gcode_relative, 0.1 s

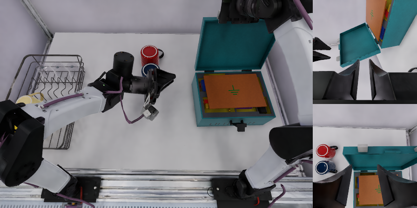R 481 -222 347, 83 2 -55, 3 -100 1, 54. L 339 -50 204, 4 -97 -25, -3 24 -97, 19. Camera -1 0 728, 43 0 -90, 1 -100 0

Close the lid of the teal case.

T1 G91 G1 X0.0 Y0.0 Z0.0 A0.0 B0.0 C0.0 S54.8
T2 G91 G1 X0.0 Y0.0 Z0.0 A0.0 B0.0 C0.0 S19.0
